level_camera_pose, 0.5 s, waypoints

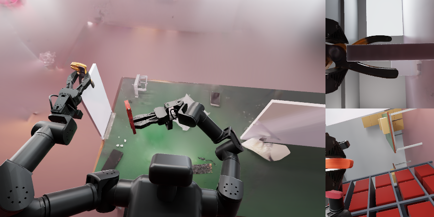R -125 822 470, -94 1 -33, 32 -24 -92, 19. L -374 671 660, 13 1 99, -99 -3 13, 45. Camera 1222, 2 82 57, 100 -3 0
R469705367406501467532476408019 L407668415513501599401497513045

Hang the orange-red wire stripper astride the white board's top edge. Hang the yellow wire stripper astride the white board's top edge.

R469705367406501467532476408000 L407670415513500599401498513000
